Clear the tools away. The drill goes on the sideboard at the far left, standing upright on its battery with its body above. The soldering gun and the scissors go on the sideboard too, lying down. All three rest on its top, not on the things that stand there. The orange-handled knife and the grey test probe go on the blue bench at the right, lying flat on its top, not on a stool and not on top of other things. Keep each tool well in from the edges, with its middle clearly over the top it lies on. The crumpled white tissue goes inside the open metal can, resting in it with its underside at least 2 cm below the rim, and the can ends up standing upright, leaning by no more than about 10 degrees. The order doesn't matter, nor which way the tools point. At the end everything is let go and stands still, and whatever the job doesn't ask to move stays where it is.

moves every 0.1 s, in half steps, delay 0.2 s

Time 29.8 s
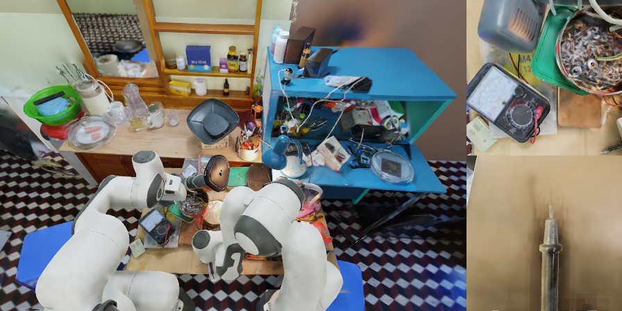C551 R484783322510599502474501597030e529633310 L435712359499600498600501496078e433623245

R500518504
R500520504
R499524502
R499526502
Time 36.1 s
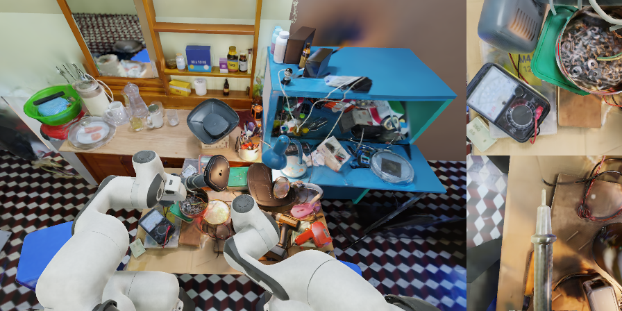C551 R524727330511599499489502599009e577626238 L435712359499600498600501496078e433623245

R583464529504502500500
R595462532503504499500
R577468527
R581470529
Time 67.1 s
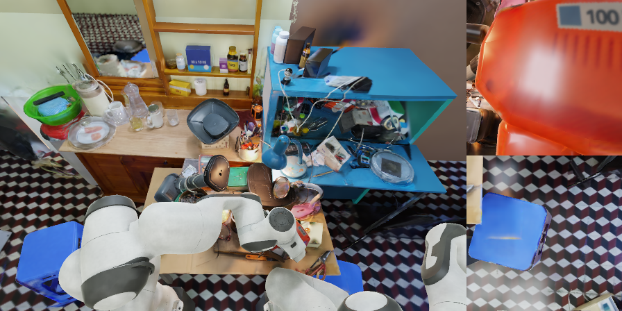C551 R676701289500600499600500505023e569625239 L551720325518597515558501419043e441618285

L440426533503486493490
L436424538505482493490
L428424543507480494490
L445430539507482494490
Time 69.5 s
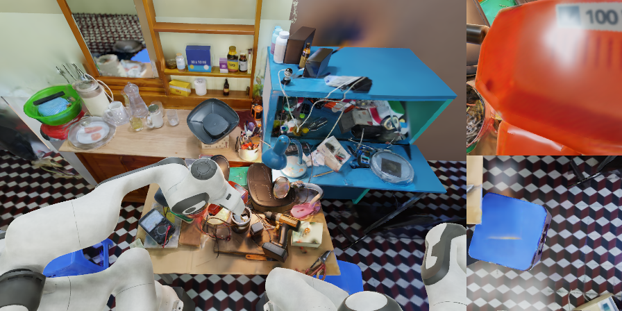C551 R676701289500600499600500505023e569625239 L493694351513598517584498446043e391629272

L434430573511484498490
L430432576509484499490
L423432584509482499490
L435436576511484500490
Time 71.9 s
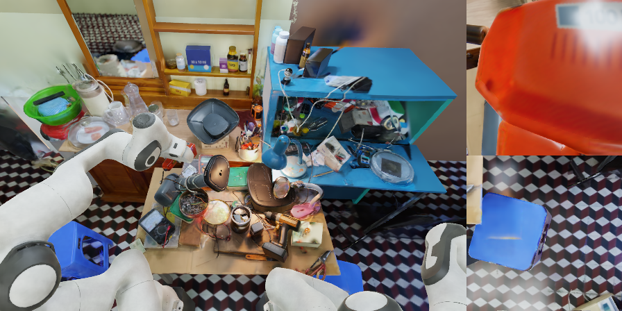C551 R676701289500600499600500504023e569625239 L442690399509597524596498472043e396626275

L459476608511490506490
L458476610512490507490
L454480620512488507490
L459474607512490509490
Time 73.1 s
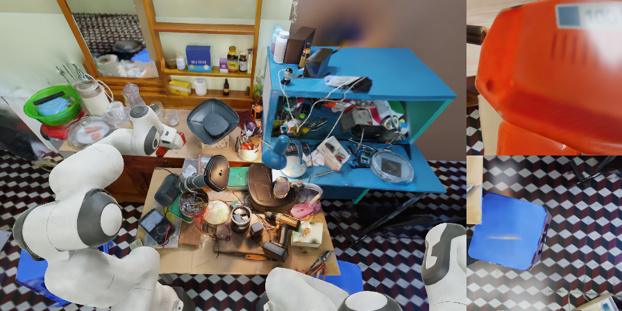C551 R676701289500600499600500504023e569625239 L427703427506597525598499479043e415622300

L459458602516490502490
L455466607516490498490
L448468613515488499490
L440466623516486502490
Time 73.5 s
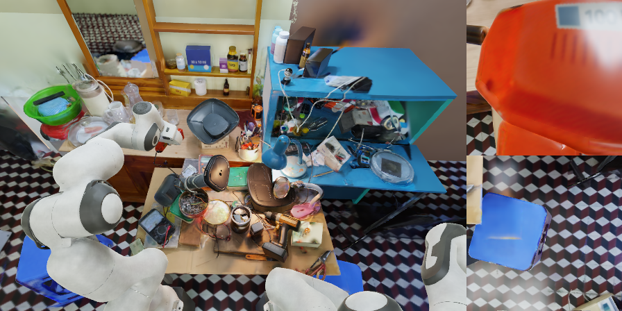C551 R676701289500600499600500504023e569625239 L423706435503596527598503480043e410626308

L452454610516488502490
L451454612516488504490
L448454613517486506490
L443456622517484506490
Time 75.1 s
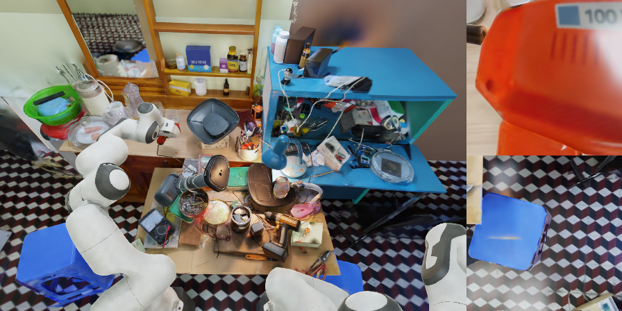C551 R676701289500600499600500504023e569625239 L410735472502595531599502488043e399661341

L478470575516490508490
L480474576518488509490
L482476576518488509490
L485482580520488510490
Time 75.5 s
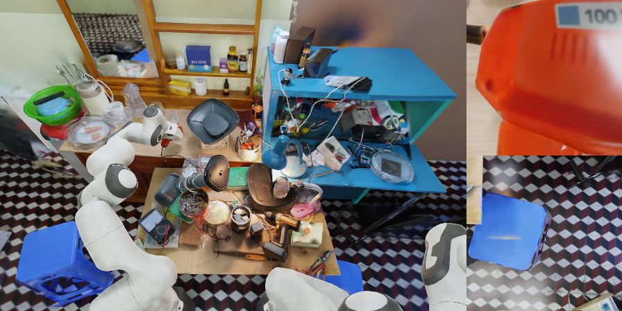C551 R676701289500600499600500504023e569625239 L413747477502596529599502487043e401670347

L482468575521488508490
L479470571521488508490
L474464567521488508490
L471460566521488508490
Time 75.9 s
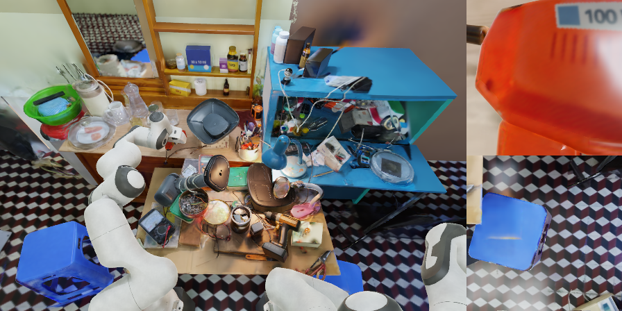C551 R676701289500600499600500504023e569625239 L416757480502596529599502488043e404678351

L467450564521490508490e515536512
L466446562521490508490e509530510
L465450553519488507490
L463454546517488506490
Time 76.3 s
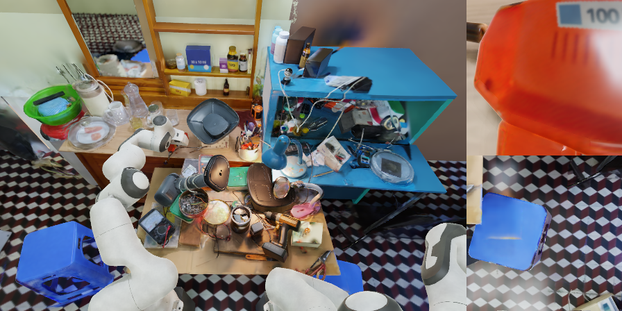C551 R676701289500600499600500504023e569625239 L417762483501595531599503487043e406684353

L460456543515488506490
L461458541515488506490
L459462540515490506490
L460468538515490506490
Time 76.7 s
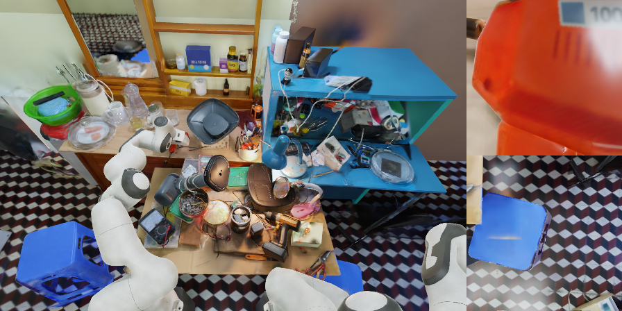C551 R676701289500600499600500504023e569625239 L417763484501595532599503488042e406686353

L460470538513490505490
L460466538512490507490
L460464538512490507490
L460462536512490507490e501520503
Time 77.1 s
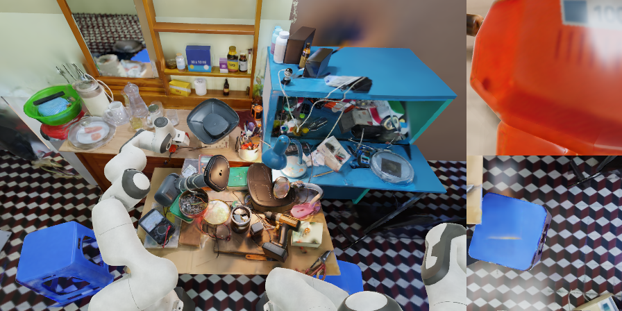C551 R676701289500600499600500504023e569625239 L417765484501595532599503488042e406687353

L459460536512490507490e501518503
L459460536512490507490
L457460533513488505490
L458460531511490506490
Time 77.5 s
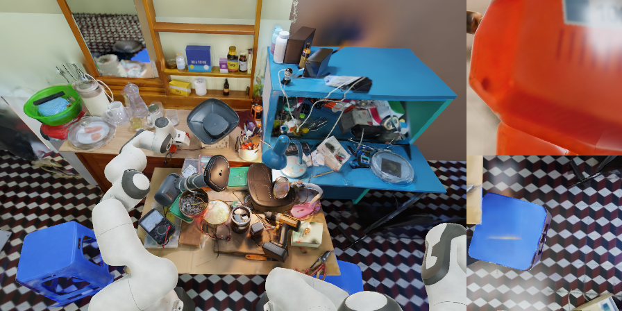C551 R676701289500600499600500504023e569625239 L417765485501594533599503488042e406688354

L462460526509492505490
L467460524509494505490
L475462520507494503490
L483462517506496502490
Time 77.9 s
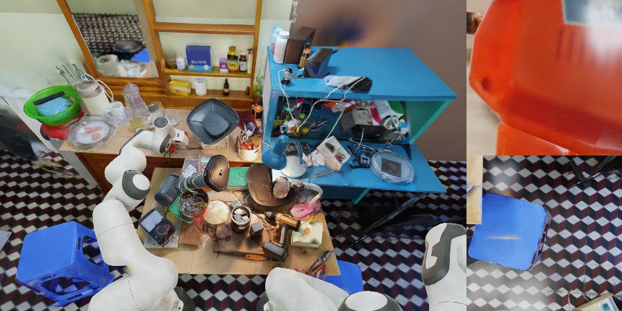C551 R676701289500600499600500504023e569625239 L414765486499594535599505491042e406690354

L491462514506496502490
L498466510
L504474506
L508482501
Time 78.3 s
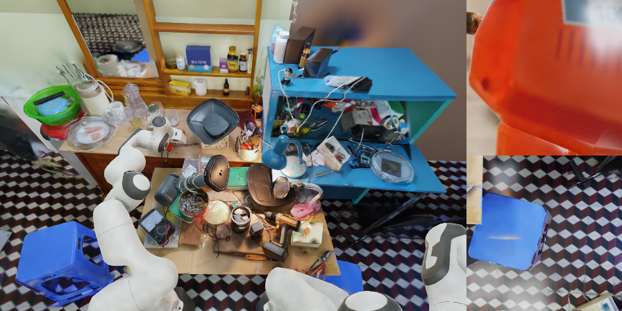C551 R676701289500600499600500504023e569625239 L411762488497593537600506493042e406691354

L507488498
L503494497
L500498496
L498500495
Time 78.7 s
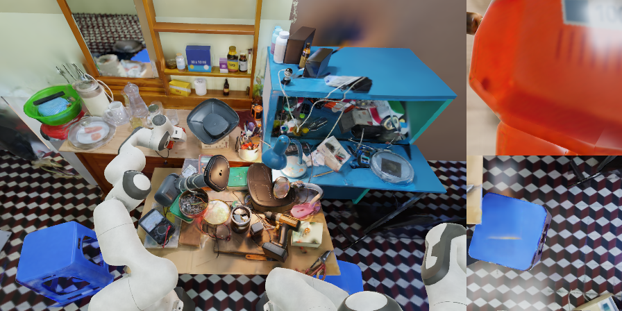C551 R676701289500600499600500504023e569625239 L413760489497593538600506493042e406690354

L498502495
L498502495
L500508496
L500514496
L500518496
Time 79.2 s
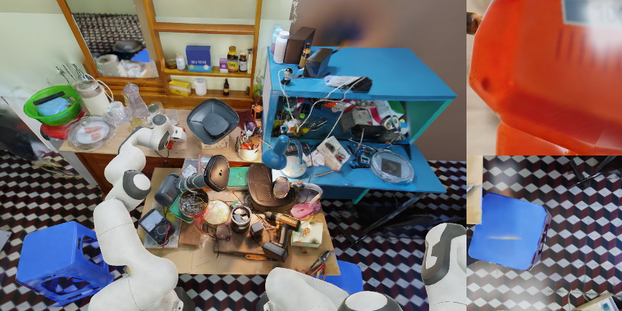C551 R676701289500600499600500504023e569625239 L412760489496593537600507493042e406690354

L501520498
L502516501
L501516503
L502520505
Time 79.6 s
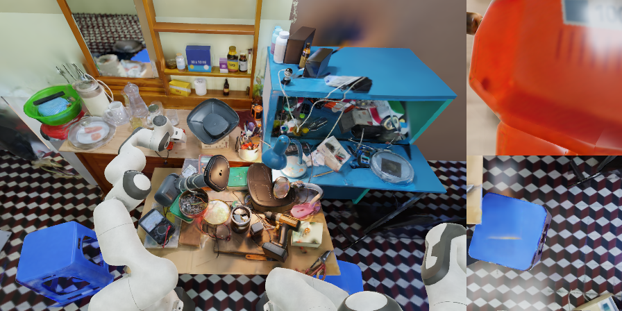C551 R676701289500600499600500504023e569625239 L412762488496593536600507493042e406690354

L502524505
L504528506
L505524508e497532501
L505526508e497536501
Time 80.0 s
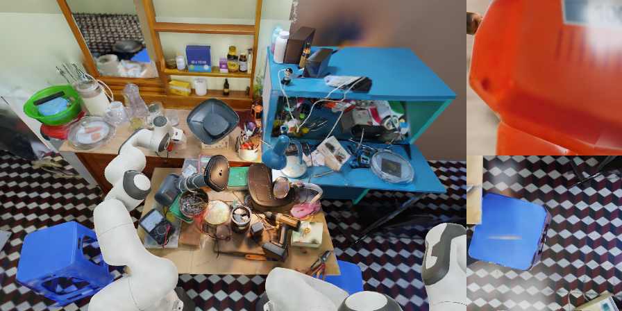C551 R676701289500600499600500504023e569625239 L412763487495593535599508493042e406691354

L505526510504502495490
L502528507503502493490
L498532506502500494490
L498538506
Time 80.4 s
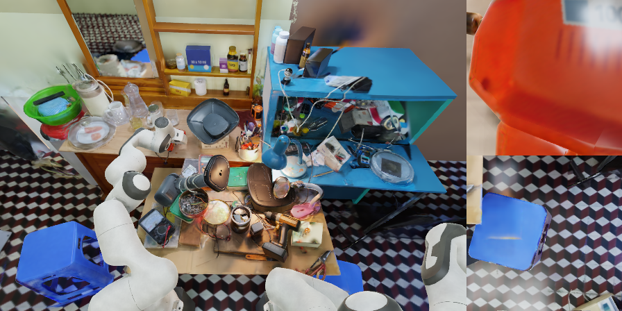C551 R676701289500600499600500504023e569625239 L413764488494593537599509493042e406692354

L498544506
L498550506
L500500500500500500490
hold
hold
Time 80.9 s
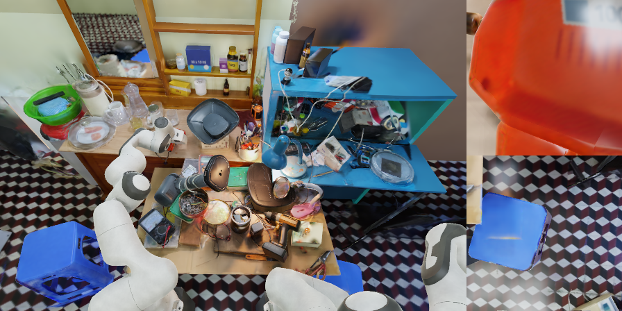C551 R676701289500600499600500504023e569625239 L412764488494593537599509493042e406692354

hold
L500502500501500498525
L500502500501500498525
L500502500501500498524
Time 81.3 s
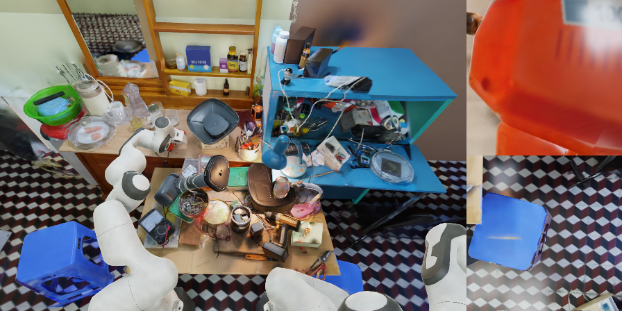C551 R676701289500600499600500504023e569625239 L412764488493593537599510493042e406692354

L497512497499500497506
L498524493
L498526493
L502524494
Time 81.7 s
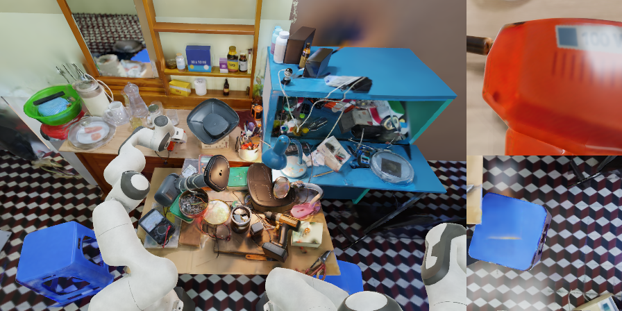C551 R676701289500600499600500504023e569625239 L412761489494592538599509494067e405691354

L502518494
L503512499
L502476490
L502442479
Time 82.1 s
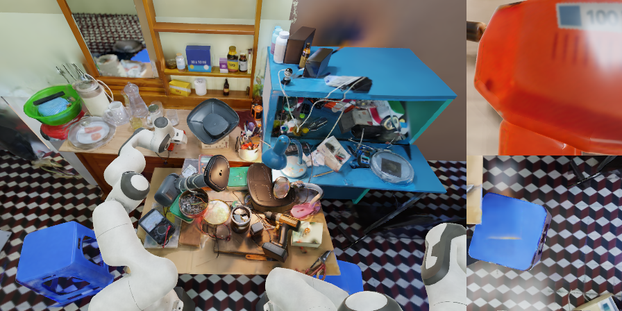C551 R676701289500600499600500504023e569625239 L413765488495593537599508494067e405691354

L503400463
L503368448
L494348431
L486342418
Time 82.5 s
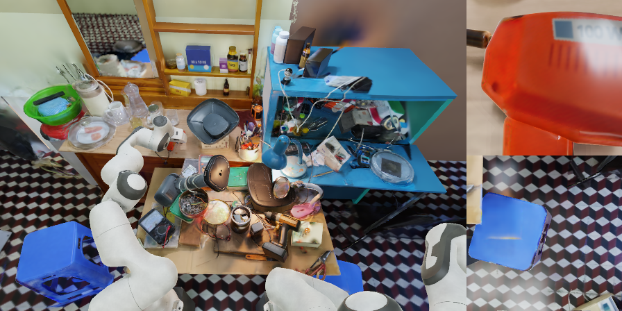C551 R676701289500600499600500504023e569625239 L413756486496592538600507493067e402685351

L477348408494500504500
L472356404492500503500
L466364404493498502500
L461368406493500502500
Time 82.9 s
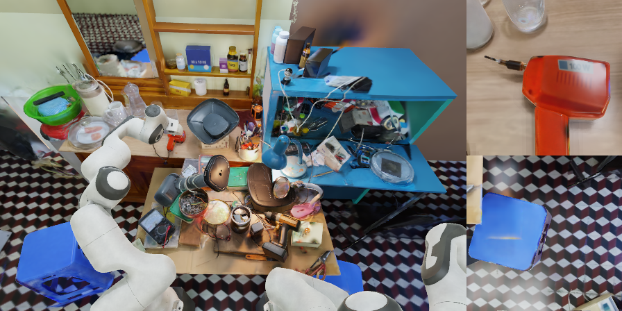C551 R676701289500600499600500504023e569625239 L410731478495592540599508493067e395668342

L456372406493500502500
L453372409493502502500
L469412430493502502500
L484452451493502502500
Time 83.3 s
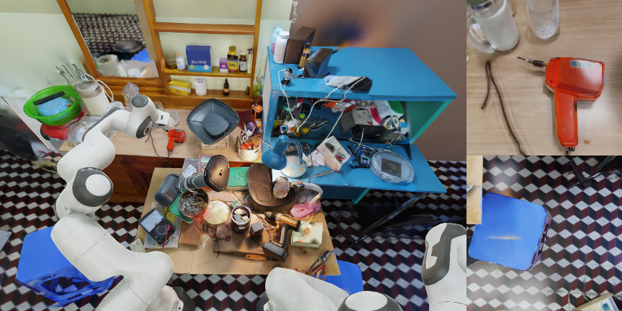C551 R676701289500600499600500504023e569625239 L403711468495592539600508495067e391654331

L502488471494502500500
L511506483494504498500
L511506489495504496500
L507502492
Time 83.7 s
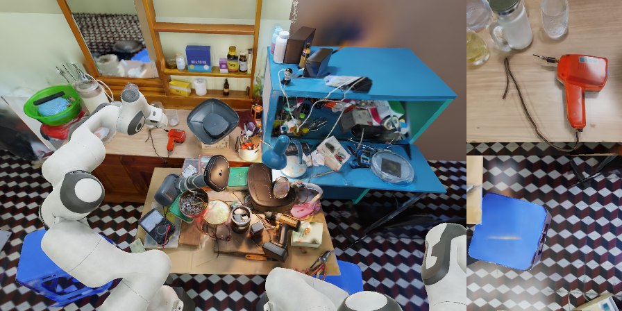C551 R676701289500600499600500504023e569625239 L400704463493592538599510495067e390648325

L502496494
L498496495
L495496496
L495496496
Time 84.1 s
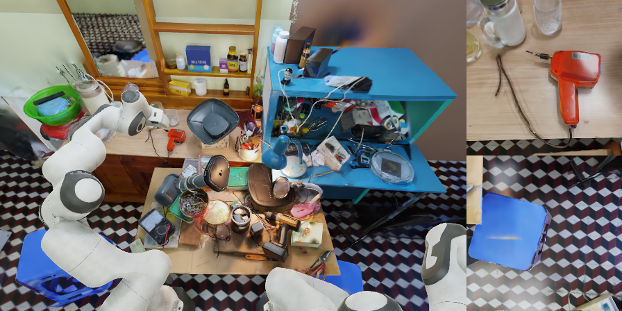C551 R676701289500600499600500504023e569625239 L402705462496593537599507493067e390648325

L497496497
hold
hold
hold
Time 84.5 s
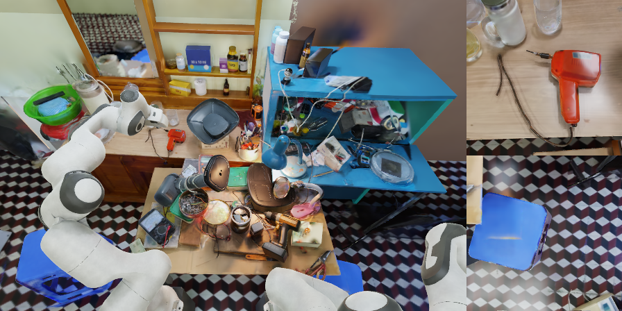C551 R676701289500600499600500504023e569625239 L401704462495593537599508493067e390647325

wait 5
L506498500e500500500
L519494496500502496500e499498497
L537486488501504492500e497494490
L559474480501508487500e492492482
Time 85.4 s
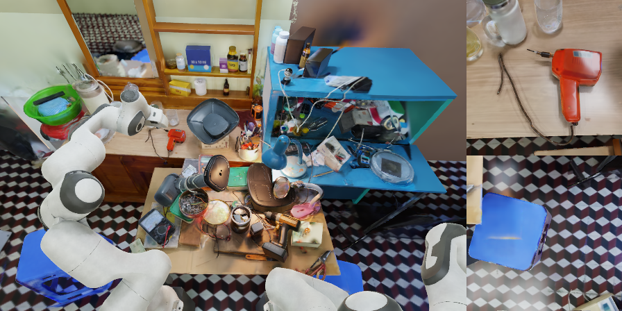C551 R676701289500600499600500504023e569625239 L401705461495593537599508493067e390647324

L581460467500514483500e488486474
L597446453500518478500e484484464
L611434440500520478500e480480456
L622422427500524477500e479476447
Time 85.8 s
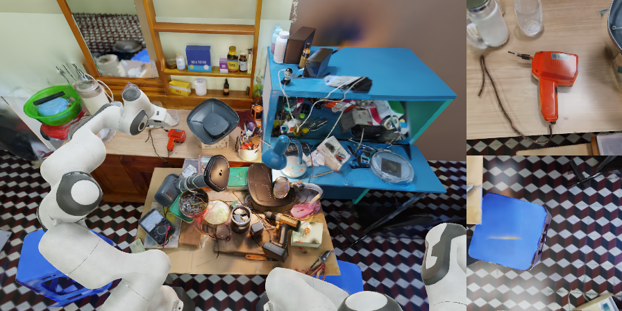C551 R676701289500600499600500504023e569625239 L413700458505593537599500488067e390645322

L634410412500528477500e480474441
L641400395500532477500e481472433
L645392378502534479500e481470426
L645388361503536482500e482468418
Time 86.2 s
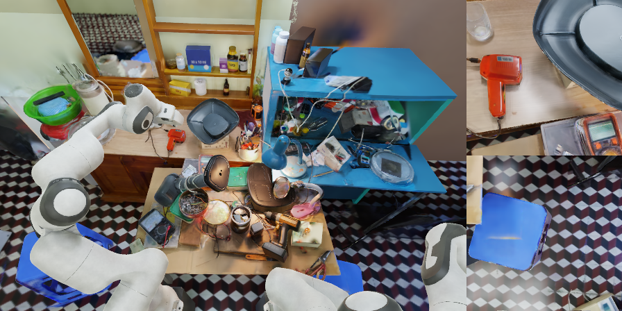C551 R676701289500600499600500504023e569625239 L434687447522591534596486474067e388642314

L643390345505536487500e487466411
L640396329505538491500e490466404
L634406316506538496500e495466400
L625422306506540500500e501466396
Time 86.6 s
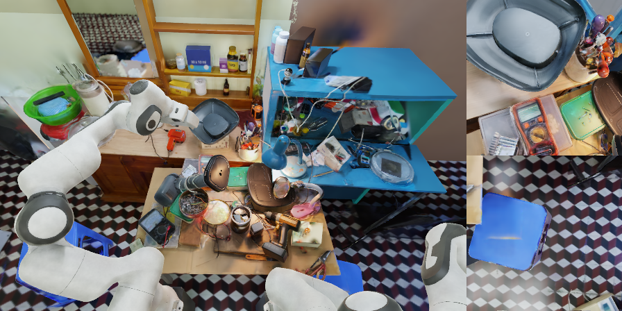C551 R676701289500600499600500504023e569625239 L460670424538588528587477456067e386637303

L616440302506538507500e506468393
L606462301506536511500e512470391
L594484305506534517500e518474391
L583506311506532519500e522476393
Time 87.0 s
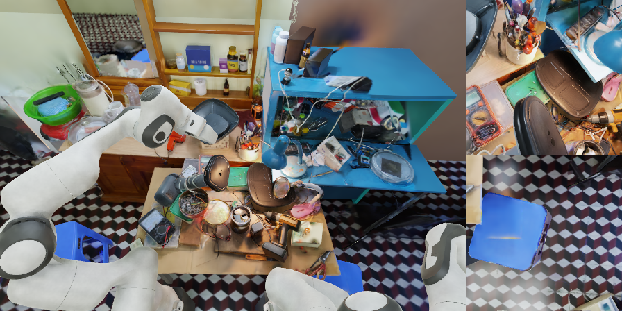C551 R676701289500600499600500504023e569625239 L482661393542589519575477438067e387632289

L568524321506530524500e527480395
L554540335505526526500e530484398
L541552349505524527500e533488401
L530560366505520527500e533492408
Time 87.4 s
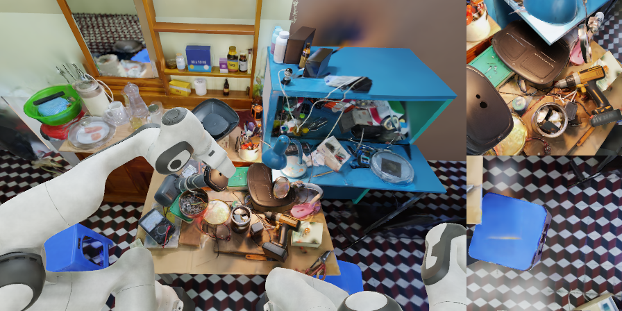C551 R676701289500600499600500504023e569625239 L496667362533594510566485426067e391628275

L519564383505516527500e533494414
L508564400503514525500e532498422
L502558417504512523500e529500430
L495550434504510519500e526502437
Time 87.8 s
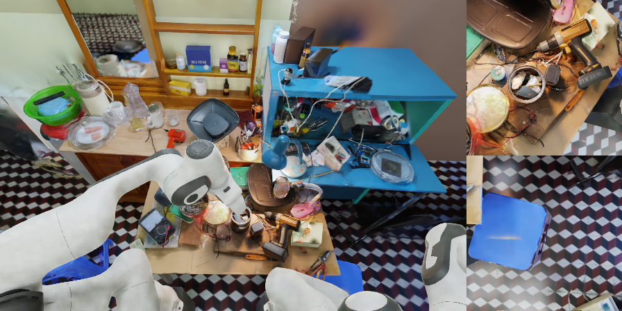C551 R676701289500600499600500504023e569625239 L501681341519598505560492421067e397626264

L493536450504508517500e523504447
L494520466506506513500e516504457
L496502481506506507500e510504468
L500486494508504501500e505506476
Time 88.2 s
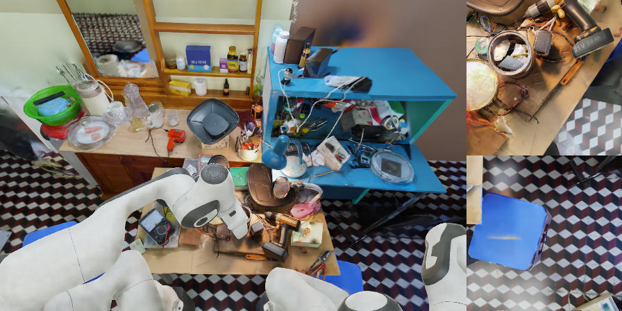C551 R676701289500600499600500504023e569625239 L500693330508600502558497419067e401626257

L503474503507504498500
L504470506510502497500
L506468507510502497500
L507468505510502497500
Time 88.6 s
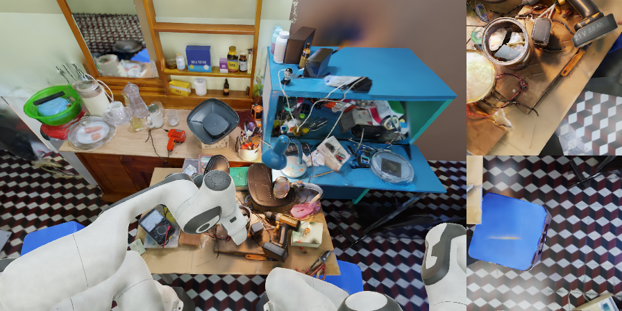C551 R676701289500600499600500504023e569625239 L499695329506600501558498418067e402626256

L507468505508504497500
L507468505508502497500
L503474503506502496500
L499482502
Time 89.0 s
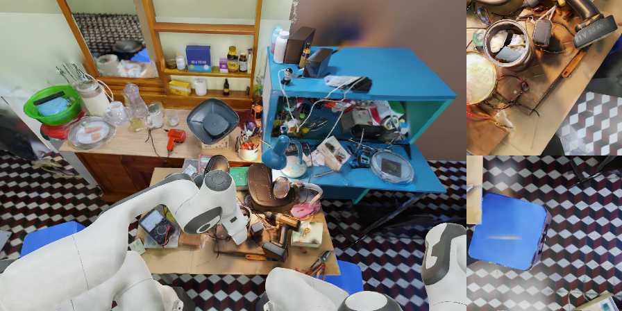C551 R676701289500600499600500504023e569625239 L500693329506600503557499418067e402626255

L496490499
L494498498
L494502498
L496504499
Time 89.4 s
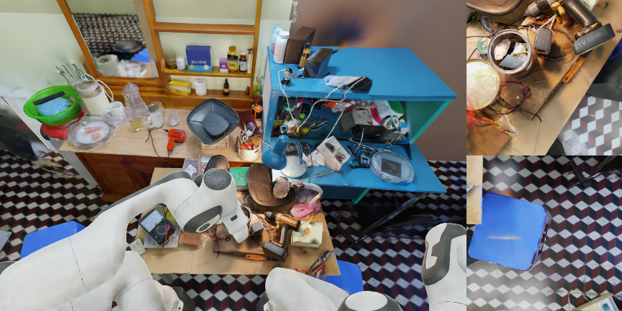C551 R676701289500600499600500504023e569625239 L501690330508600505557500418067e402626254

L496504499
L496504499
L498504499
L498504499
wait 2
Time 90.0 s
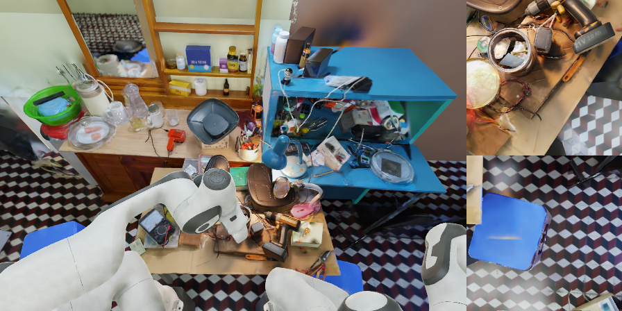C551 R676701289500600499600500504023e569625239 L500691329507600505557500418067e402626254

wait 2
L503500503502500501500e503498503
L514500509503498503500e515490510
L528502515506496507500e533480519
L550504526510492512500e557468535
L578508536515488516500e587456552
L606518547517486522500e620444572
L635530551519486524500e649440591
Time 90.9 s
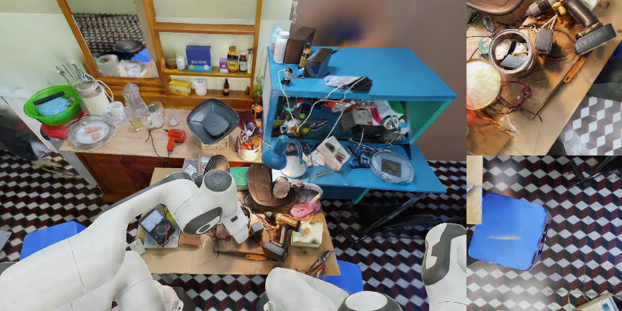C551 R676701289500600499600500504023e569625239 L502690330506600508558503419067e405625256

L661546550519488524500e673444607
L682564546517488522500e690456619
L699582535514490518500e700472627
L711600520512490513500e706492632
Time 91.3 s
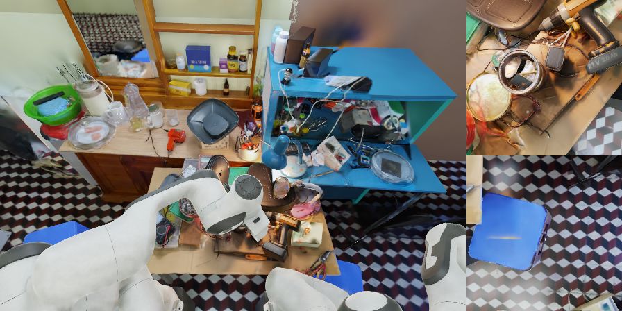C551 R676701289500600499600500504023e569625239 L519694334497598518562516423067e421620265

L718616506510492508500e706514634
L721632488506492502500e704536633
L720644468501492498500e698558631
L714654449496492494500e688578625
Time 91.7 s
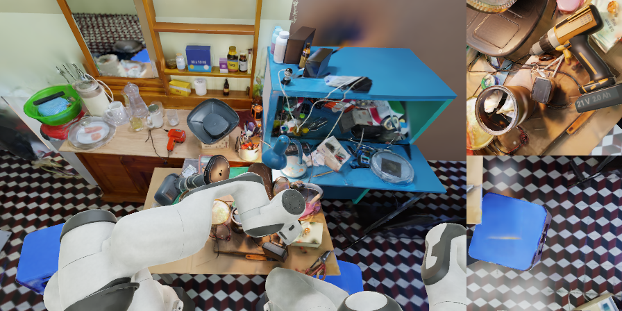C551 R676701289500600499600500504023e569625239 L546708335492597524564524426067e445619280

L704656436491490490500e675594618
L689654431486488486500e661608611
L673648429482486485500e643616602
L654638428480484484500e626620591
